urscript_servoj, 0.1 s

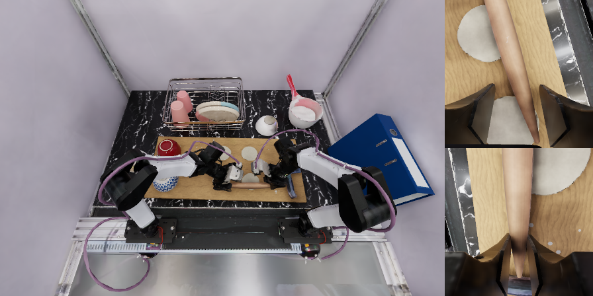R joints 19 82 41 -49 -28 -68, 173 -190 38, -13 45 -88, 99 0 -14, 20. L joints -47 98 47 -7 41 47, 178 -18 42, -20 -75 -63, -96 28 -3, 56. Camera -121 11 854, 51 1 -86, 0 -100 -1
servoj([0.3380, 1.4272, 0.7224, -0.8468, -0.4868, -1.1915]) # right
rq_move(195) # right
servoj([-0.8214, 1.7090, 0.8269, -0.1164, 0.7208, 0.8275]) # left
rq_move(90) # left

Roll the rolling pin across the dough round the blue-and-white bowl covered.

servoj([0.3394, 1.4206, 0.7193, -0.8506, -0.4946, -1.1908]) # right
rq_move(228) # right
servoj([-0.8206, 1.7062, 0.8255, -0.1196, 0.7205, 0.8313]) # left
rq_move(92) # left
